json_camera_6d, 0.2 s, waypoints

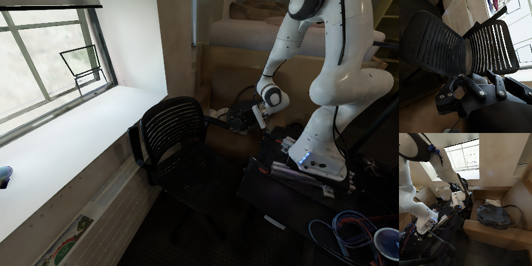R 199 -50 1001, -86 43 27, -48 -86 -16, 63. Camera 620, 2 -77 -64
{"arm": {"position": [0.199, -0.050, 1.001], "rotation": [-0.167, 0.264, -0.950, -0.478, -0.864, -0.156], "gripper": 0.063}}

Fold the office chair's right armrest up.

{"arm": {"position": [0.174, -0.041, 1.048], "rotation": [-0.113, 0.374, -0.921, -0.369, -0.876, -0.310], "gripper": 0.063}}
